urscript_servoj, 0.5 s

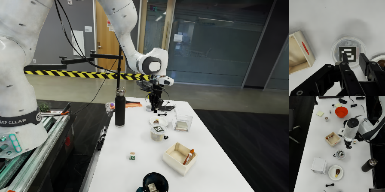R joints 10 28 9 -117 -13 145 14, 568 192 224, 3 -3 -100, -26 97 -4, 26. Camera 348 -519 615, 19 90 -38, 98 -16 10
servoj([0.1753, 0.4900, 0.1585, -2.0435, -0.2184, 2.5386, 0.2415])
rq_move(180)

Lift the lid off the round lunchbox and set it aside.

servoj([0.2369, 0.7843, 0.1681, -1.7358, -0.2402, 2.5602, 0.2395])
